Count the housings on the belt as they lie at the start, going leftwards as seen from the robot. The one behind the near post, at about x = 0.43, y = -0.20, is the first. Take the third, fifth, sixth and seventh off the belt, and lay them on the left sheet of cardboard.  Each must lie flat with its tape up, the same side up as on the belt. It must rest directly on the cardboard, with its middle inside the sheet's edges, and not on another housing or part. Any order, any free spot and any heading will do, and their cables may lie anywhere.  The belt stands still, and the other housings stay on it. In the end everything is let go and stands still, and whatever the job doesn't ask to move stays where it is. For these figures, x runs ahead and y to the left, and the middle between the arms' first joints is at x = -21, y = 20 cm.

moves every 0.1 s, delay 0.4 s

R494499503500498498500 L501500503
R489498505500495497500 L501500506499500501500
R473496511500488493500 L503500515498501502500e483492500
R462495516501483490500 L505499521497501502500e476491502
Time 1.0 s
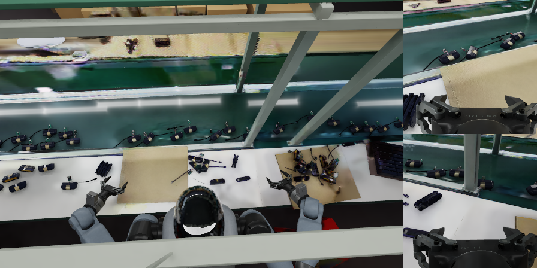C563 R610798338471560575592497538103e602745198 L382791329520557580596505472104e419772201

R451492521502479487493 L508500527495502503493
R448492523501478486493 L509499534495502504493
R444491524501477486491 L511498540494502505491
R445491524501477486495 L512500541493502505495
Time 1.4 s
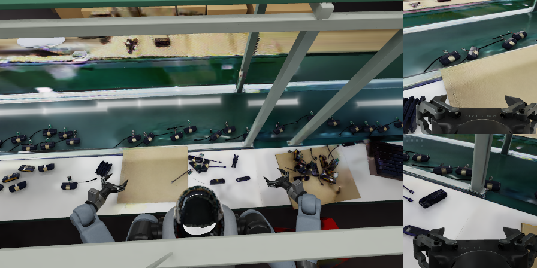C563 R604797342467563571587491548103e607743202 L382791333520559579596506472104e414771203

R447493523501477486493 L512503539492503506493
R449493525501477485495 L512513537489502507495e411397536
R454496527501477485493e533439590 L513514535488503507493e434417557
R456498530501477485495e521408605 L511512534489503507495
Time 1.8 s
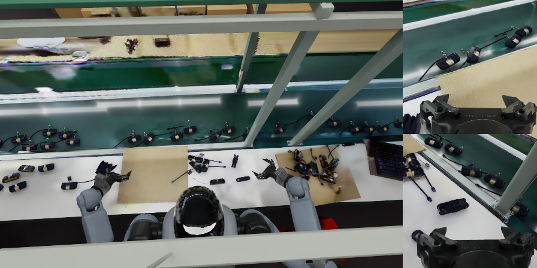C563 R581794353460571558561474574094e624735222 L387789350517565574595510469094e394758212

R464504534501478484493 L509509536490503508492
R467508535500477484495 L508508537490502508495e478416588
R474511540500478484493e448417603 L507507538489502509492e495403601
R477511547501479485495e438439591 L505510538489503510494
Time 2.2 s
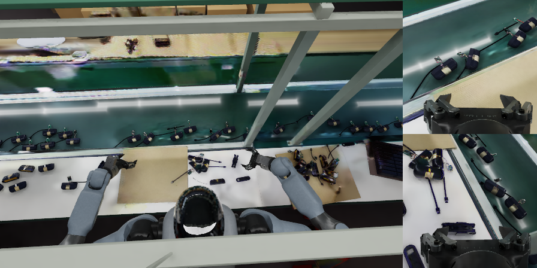C563 R563792364458578547532464588088e635717251 L393793364514575565593513465088e367726227

R484513551501479484492 L507514536488503510492
R484515554501479485494 L507515536487502510494e539458590
R484515559502479485492 L508511535489503510492e544467580
R485516560502479485494 L505510532490503509495
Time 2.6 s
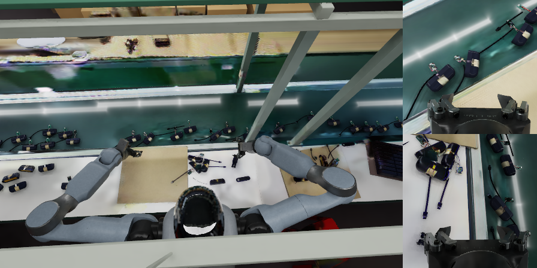C563 R548795382463587532488462592080e623681298 L400796382506586551589519458078e364692268

R487514556501481486493 L502511522491501507495
R489512552501483488495 L502508520493501506500e536491541
R493508539502489492500e466520522 L501505513496501504500e532488530
R497505526502494495500e480515512 L499502509498500503500
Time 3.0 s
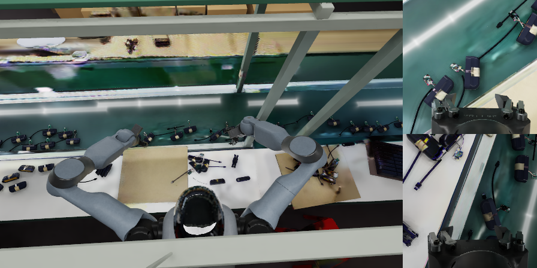C563 R542801399472593522456467584073e602675322 L405801394497592538585523452071e378677297

R499502512501497497500 L496502502
R499500505 Le506497504
Le504497502
hold
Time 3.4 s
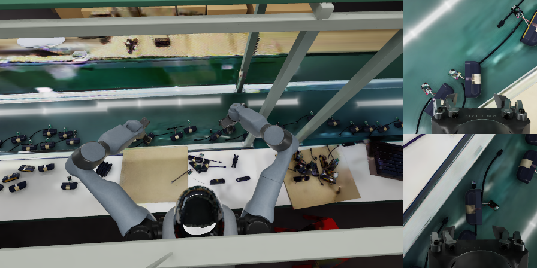C563 R538805416482597518435475572068e584681336 L408805401491595530582524448067e392674312

hold
hold
hold
hold
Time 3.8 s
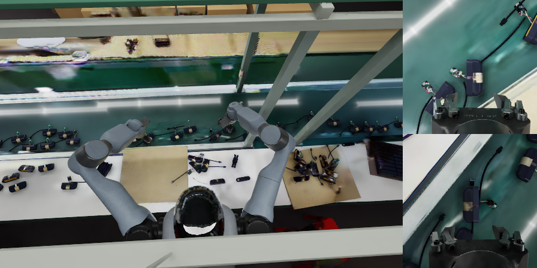C563 R537806418483597518433475570068e581682337 L407805401490595529582524448067e394674314

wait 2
R496506499 L500505505
R492511497 L499510509
R485523494499498501500 L499521514500499500500e520509522
R480532493 L498529519e526515528
R485534495 L496531512
R492529498 L494529504
R499524501 L498525500
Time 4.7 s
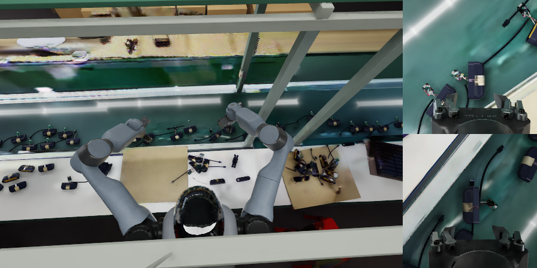C563 R536809418484597518433476570068e580684338 L407808404490595529582524449067e396675316

R499522500 L500522500e512511512
R500518500 L501517500e514507511
R499514500 L499514499
R499507501501500500460 L499509498499499500460
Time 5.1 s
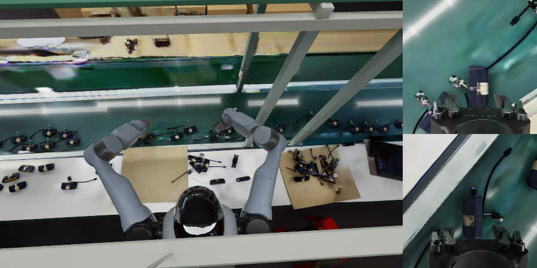C563 R531821416483597517432476570068e576691341 L406819408490595529583525449067e402681323

R499503500500499500460e504505500 L500504499499499500460
R499501499500499500460e505504499 L500501500500500500460
R499501499500500501460 L500501499500500500460
R499501499500500501460 L501501499500500500460
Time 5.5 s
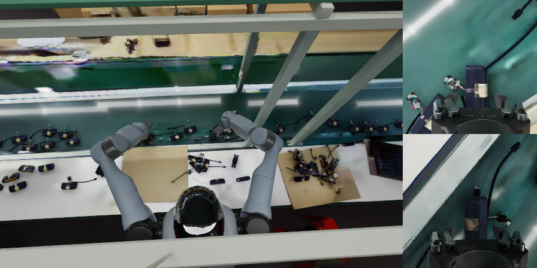C563 R531828416483597518433476570063e575696342 L407825408490595529583525449062e406685326

R499501499500500501460 L500501499500500500460
R499500498
R499500498
R499501498
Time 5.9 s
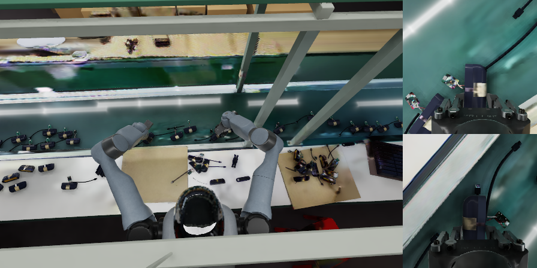C563 R531828417483597518432475569041e576697342 L407825408490595529583524450041e406685327

hold
hold
R499492500 L500496500
R499485501 L500492500
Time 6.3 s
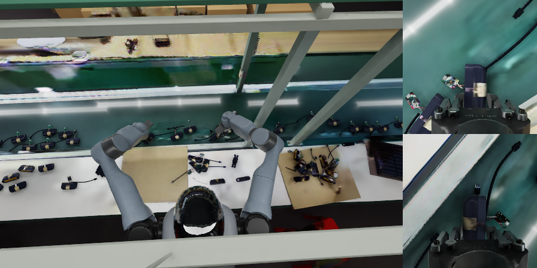C563 R531828417483597518432475569041e576696342 L407825408490595529583525450041e406685327

R499463505 L500480502
R499445508 L499470504e508477496
R495433507 L499459506e510469494
R493432503 L499453506
R476452484501498500490 L497456494500506500490
R461472468501497500490 L494462482501511501490
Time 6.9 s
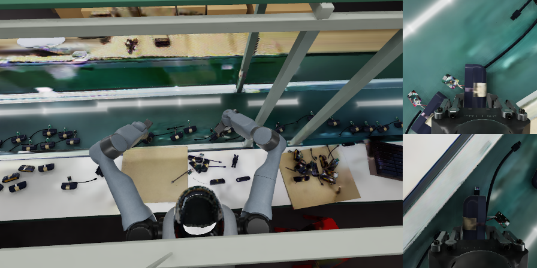C563 R531820416483597517432476569041e578691340 L407821407490595529583524450041e406681325

R450491452499495500490e497487496 L491481467500515500490
R449496452500495501490e494492499 L494495459500518499490e487478475
R449499452500495501490 L492502454499518500490e485483475
R450499452500495500490 L493501455499518500490
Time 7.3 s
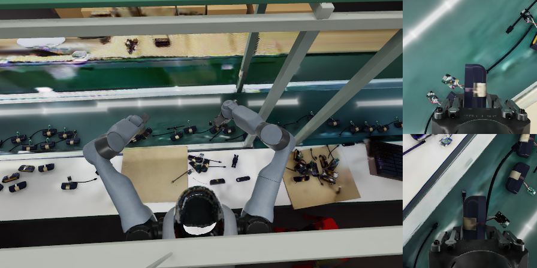C563 R523798411484597518431476568041e579677336 L405803405491595530578525443041e406668319

R450499452500495500490 L494500458500518499490
R451499453500496501490 L493500457500517500490
R451499453500496501490e482506506 L492500457499517500490
R451499454500495500490e480510507 L493500458500518499490e482494471
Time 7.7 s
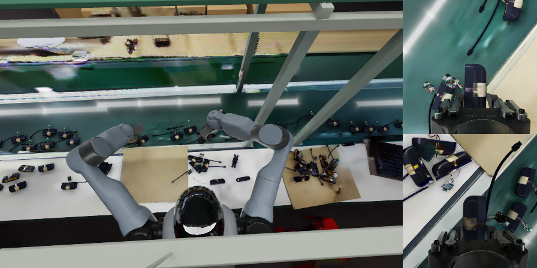C563 R502797393482597516427476564041e575674336 L402802388500595531560525424041e399660309

R451500452500495500490 L491500459500518500490e480496469
R451500453500495500490 L493500459500517500490
R456509459500496501490 L495507468500514499490
R462519465500497501490e473526509 L495516475500510499490
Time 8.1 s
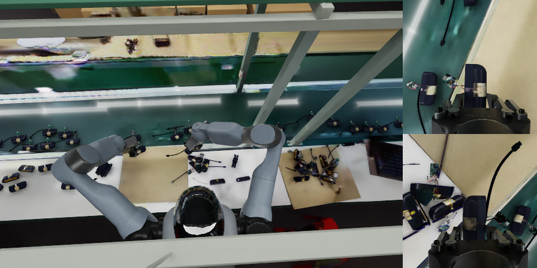C563 R482798374481597515424476560041e566674338 L398803370508595530537525411041e393656299

R480531480e484534510 L496523487500505500490
R490537492 L499526496
R499535504 L499521501e490518505
R500530504 L498515502e491514501
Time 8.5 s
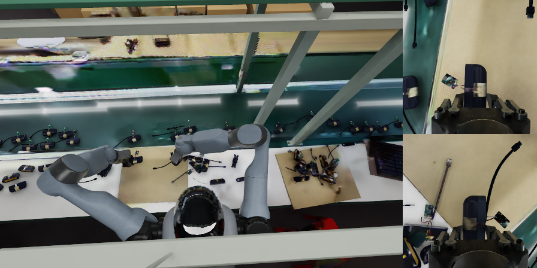C563 R465800360480597515421475556041e556678341 L395805357514595528519525405041e388656292

R500520504e501524504 L498510503
R500514504e504522503 L499507503
R499506503500501500526 L498503502500500501526
R499500504501501500526 L498500502500500501526
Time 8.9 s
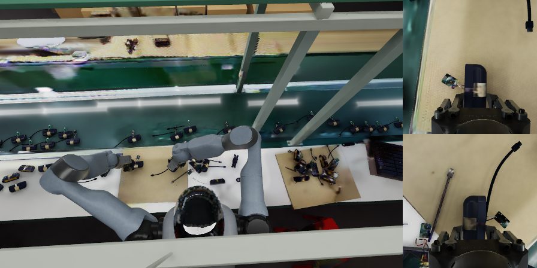C563 R461816355480597513420476555041e551691344 L395815353515595527517524404041e385662295

R499499504501500500523 L498499502500500500523
R499499504501500500509 L498499502500500500507
R499499503 L499500502
R500499503
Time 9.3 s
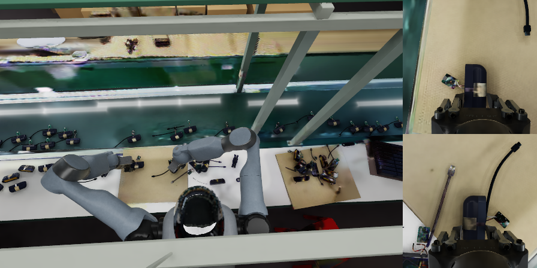C563 R462819355480597513420476555050e552696345 L395817354515595527517524404050e384664295

R500499503
R500499503
R500500502
hold
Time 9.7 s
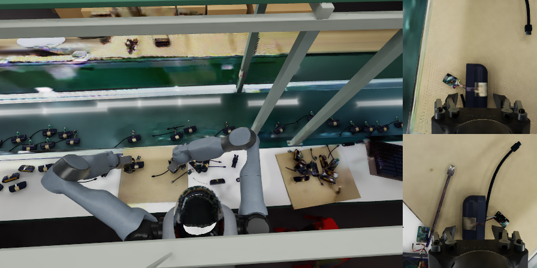C563 R461819355480597514420476555065e551696345 L395817354515595527516524404065e384665295

hold
hold
R500491500 L500493499
R500482500 L500487499
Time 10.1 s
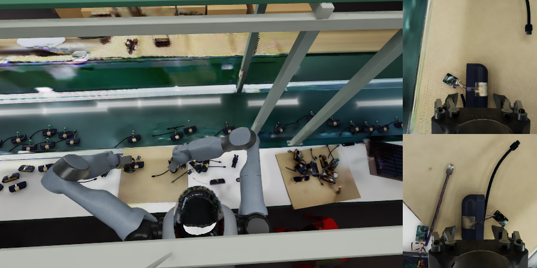C563 R461819356480597514420475555065e552695345 L394817354515595527516524404065e384664295

R503461498 L499471501
R506445496e522472495 L499459502500499501500
R525445499e541470492 L492468526501496503500
R545456500 L486484545500493504500e502506511
R563474501 L481497555499492506500e500519524
R567487501 L480502559499491506500
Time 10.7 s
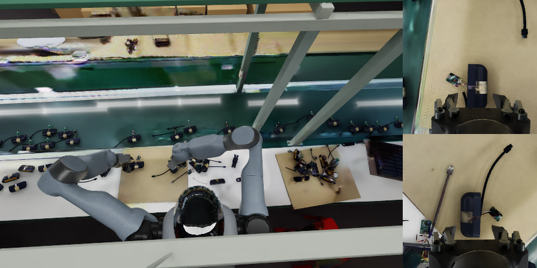C563 R463805356481597515420476556065e558688343 L394807354514595526517524404065e385660293

R571494500 L480505559499491506500
R570493501 L478505560499491506500
R567493501 L479504555499492505500e511530534
R564494500 L480503550500493505500e510530529
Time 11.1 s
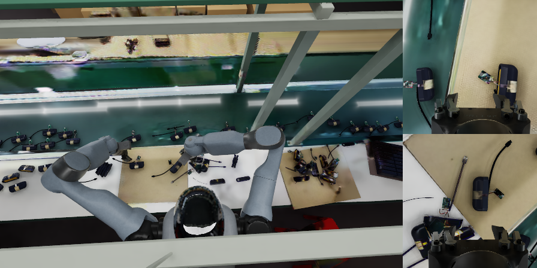C563 R482793358480597515421474555065e576679337 L390804372506596526525524406065e388661297

R545496499 L485502535500495504500
R528498499 L491501523500497503500
R512499498 L494500511
R505500498 L497500504
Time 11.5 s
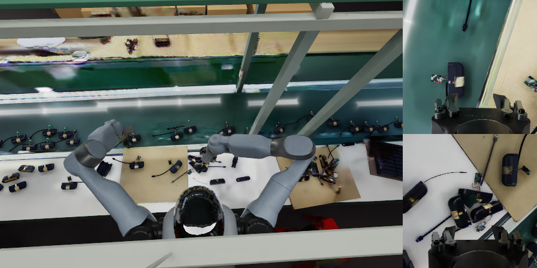C563 R513790359480597515420475555065e601676323 L383806396495597524536524410065e395671313

R500500497
R500500497
R500500497
hold
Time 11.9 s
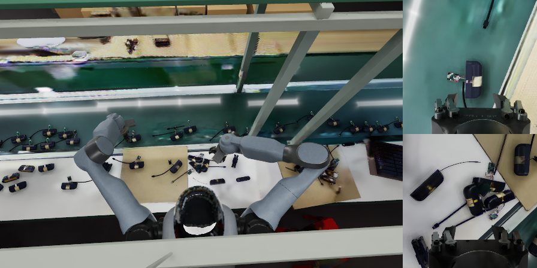C563 R520789359480597515421475556065e609676317 L381807402492597524537525411065e397676318

hold
hold
hold
L497508504
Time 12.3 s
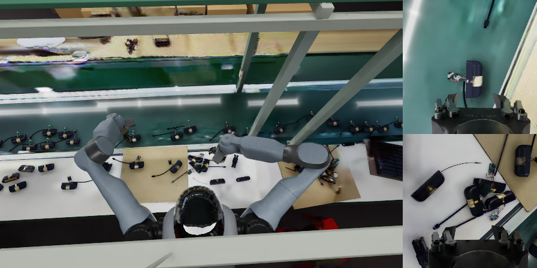C563 R520789358480597515420475555065e609676317 L381807402492597524537525411065e397677318

L494515509
L493526509
L494532509500501500500
L496532505
L497528502
L499520502
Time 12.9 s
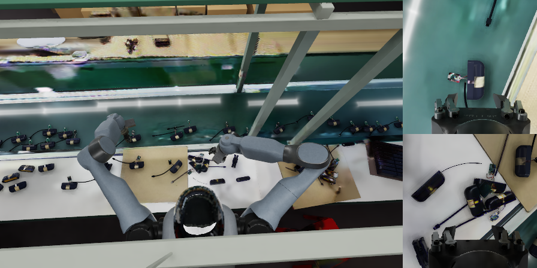C563 R520789358480597515420475555065e609676317 L379812405492597523537525411065e398682320

L500516501
L500508502501501500460e496508499
L500502501501500500460e496503497
L499499500500500500460
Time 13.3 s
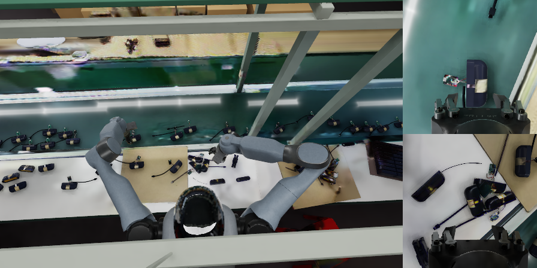C563 R520789358480597515420475555065e609676317 L378824405492597523537524410065e399691324

L499500500500500500460
L499500501500500500460
L499500501500500500460
hold
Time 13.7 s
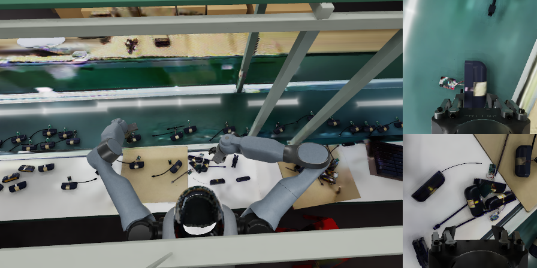C563 R520789358480597515420475555065e609676317 L379826406493597523537525410041e398694324

hold
hold
hold
L500491501
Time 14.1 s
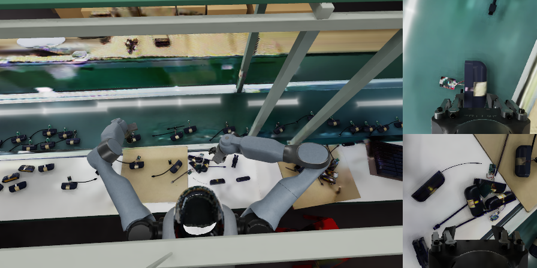C563 R520789358480597515420475555065e609676317 L378826406492597523537524410041e398693324

L500483501
L499461504
L498446505
L511445493
L525454478e489451469
L542479458e485460466
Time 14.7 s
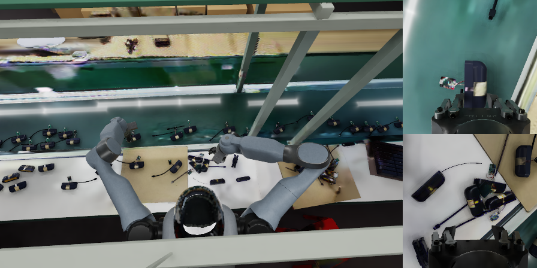C563 R520789358480597515420475555065e609676317 L379821406493597523536524410041e398690323

L551496451
L556505444
L554505445
L553504445
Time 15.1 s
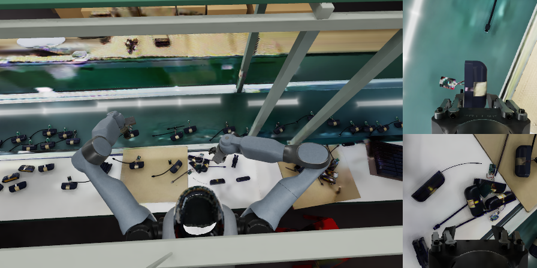C563 R520789358480597515420475555065e609676317 L385801400491597525538526411041e395672313

L553503445
L553503446499500499490
L553502447e506486493
L544512455e512491506
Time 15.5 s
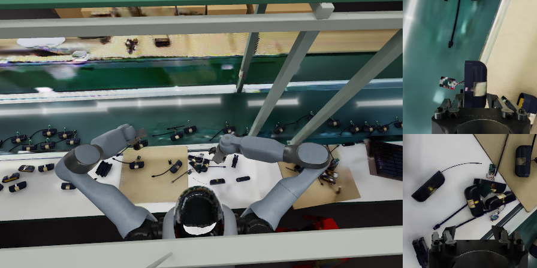C563 R520789358480597515420475555065e609676317 L403802381492597524537526411041e391664304

L533522463
L517530477
L507532490e514512527
L500524499e520504525
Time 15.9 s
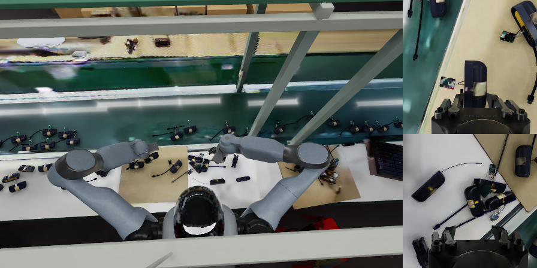C563 R520789358480597515420475555065e609676317 L422804361492597524538525411041e390660300

L497515500
L498507500500499501526
L499502499500499501526e505499504
L500499500500500500523e505497502
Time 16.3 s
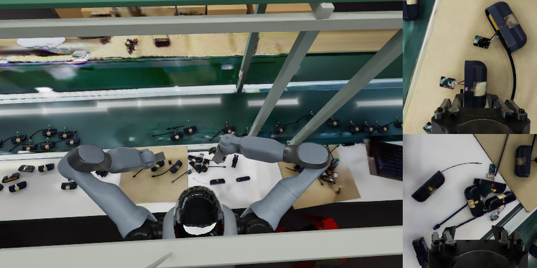C563 R520789358480597515420475555065e609676317 L428815353493597523538524411041e394663307

L499500500500500500507
hold
hold
hold
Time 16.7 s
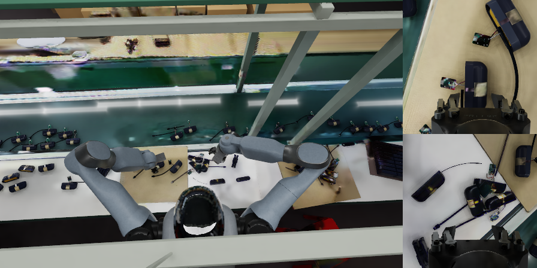C563 R520789358480597515420475555065e609676317 L428817353492597523538525411062e398664311

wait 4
L500492499
L500484499
L504466505e514469485
L507454510501500499500e520460480
L518469536503500497500
L525492553503498495500
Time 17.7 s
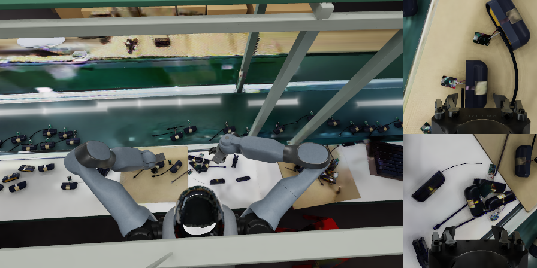C563 R520789358480597515420475555065e609676317 L427815353492597523538525411065e399661310

L528503563503498495500
L528505565504498495500e525517532
L528505565504498495500e526519532
L527505565503498496500
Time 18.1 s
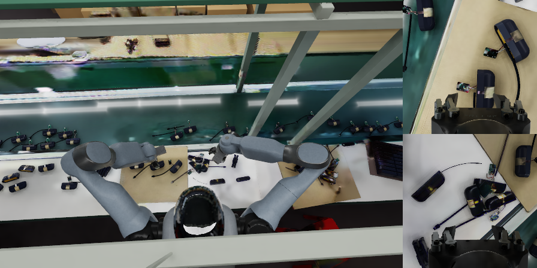C563 R520789358480597515420475555065e609676317 L434803364495597524540524412065e406654309

L526504562503498496500
L525504558503498496500
L516503542503498497500
L510501528502498498500
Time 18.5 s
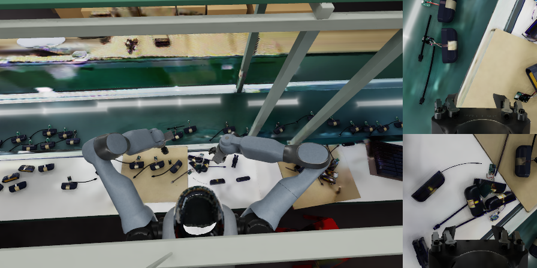C563 R520789358480597515420475555065e609676317 L447806388501596527545524414065e415661320

L505500512
L503500505
hold
hold
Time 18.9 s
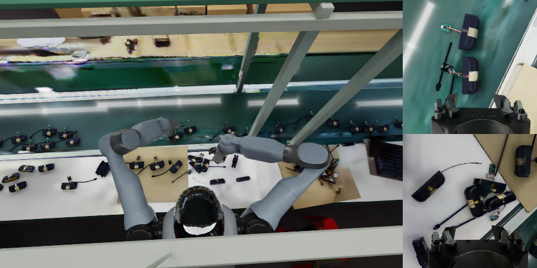C563 R520789358480597515420475555065e609676317 L454807404504595530548525416065e421669327

hold
hold
L505506504
L509512508
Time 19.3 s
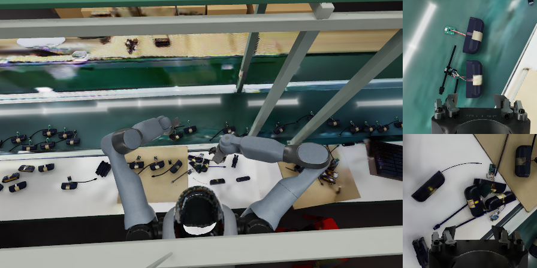C563 R520789358480597515420475555065e609676317 L455807407505595531548525416065e422671328

L514524514
L515532520
L510533516e505536514
L503528512e498532509
L499520509
L499515506
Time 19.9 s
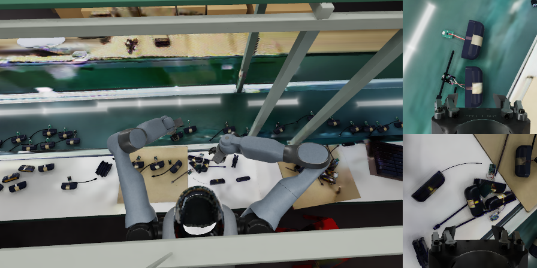C563 R520789358480597515420475555065e609676317 L460816411505595530548524416065e425678332

L500506504501501500460
L500501502501501500460
L500499501500500500460
L500500501500500500460
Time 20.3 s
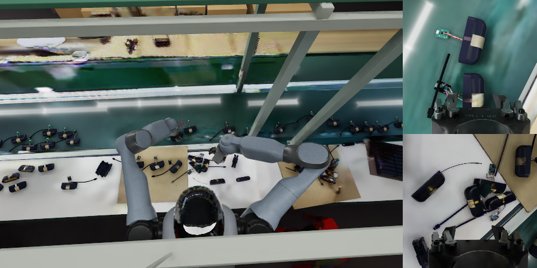C563 R520789358480597515420475555065e609676317 L461825414505595530548524416065e427688336

L499499501500500500460
L500499501500500500460
hold
hold
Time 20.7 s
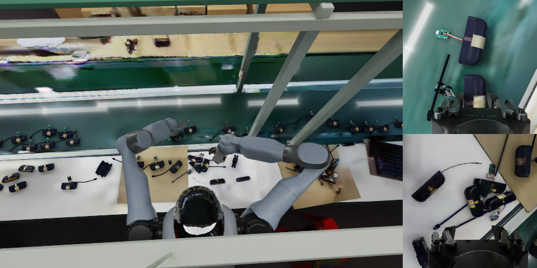C563 R520789358480597515420475555065e609676317 L462826414505595530548524416041e427689336

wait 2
L500491500
L500482500
L499459499
L498443496
L492449474501498500490e474455474
L486466451501497500490e466458468
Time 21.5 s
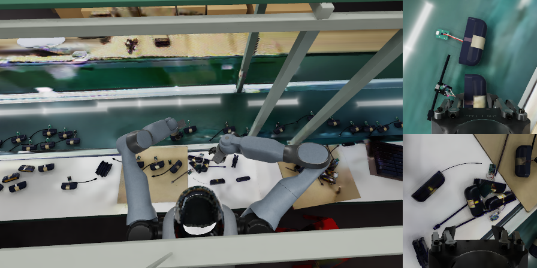C563 R520789358480597515420475555065e609676317 L462823415505595530548524416041e426685334

L483489429498497499490
L483498426498497499490
L481503424498496500490
L482502425498497500490e480476468
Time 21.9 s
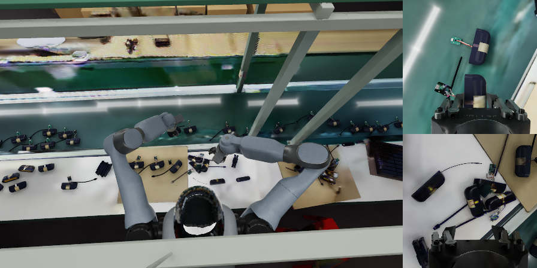C563 R520789358480597515420475555065e609676317 L458804410504595532550526417041e420672328

L483501425499497499490e483476467
L480500426499496500490
L481502424498496499490
L483501427499496499490
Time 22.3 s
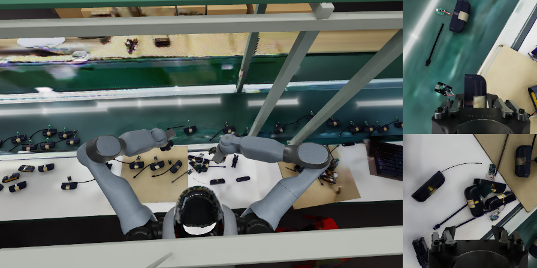C563 R520789358480597515420475555065e609676317 L447803379502595531555525421041e404661313

L482501427499496499490
L483500427499496499490
L485509436499496499490
L489518446
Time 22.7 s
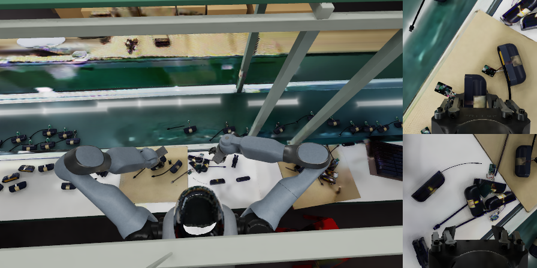C563 R520789358480597515420475555065e609676317 L437803355500595532560525424041e396655301

L494527469
L500532487
L501525498e487530515
L500517500e490522507
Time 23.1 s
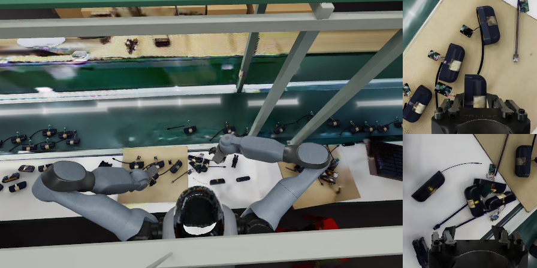C563 R520789358480597515420475555065e609676317 L427806328499595532563525427041e385656288

L500508501500499500525
L500502500500499500525
L501500500500500500523
L500500499500500500508
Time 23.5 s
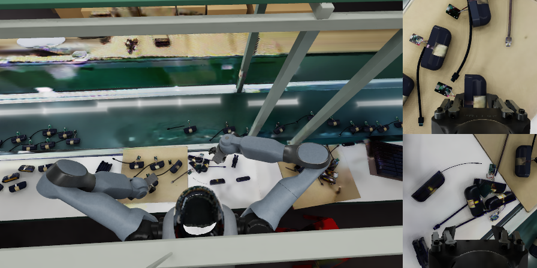C563 R520789358480597515420475555065e609676317 L427816324499595531564524427041e381664292

hold
hold
hold
hold
